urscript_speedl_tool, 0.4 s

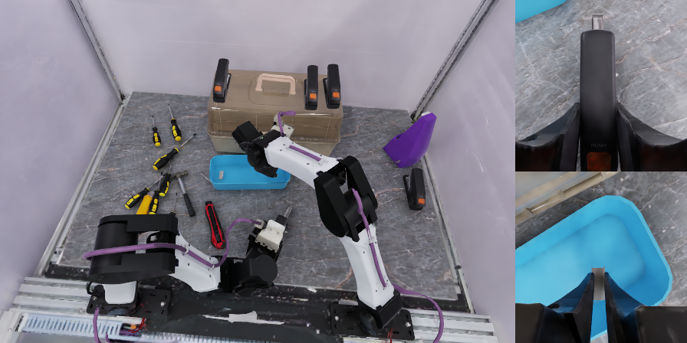R 55 797 541, 31 78 55, 87 0 -49, 11. L 52 806 310, 45 32 83, 88 1 -48, 29. Camera 854, 1 83 55, 100 -1 0

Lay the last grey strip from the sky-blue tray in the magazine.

speedl(in_tool([0.026, 0.017, -0.100, 0.00, -0.02, 0.01]), a=5) # right
rq_move(255) # right
speedl(in_tool([0.000, 0.000, 0.000, 0.00, 0.00, 0.00]), a=5) # left
rq_move(255) # left
